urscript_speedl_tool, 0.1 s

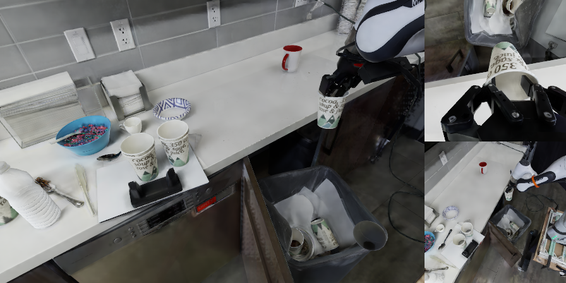R 347 392 640, -10 97 23, -94 -2 -34, 53. Camera 517, -4 65 76, 100 7 0

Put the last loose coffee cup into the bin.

speedl(in_tool([0.108, 0.000, 0.205, 0.00, 0.00, 0.00]), a=5)
rq_move(102)
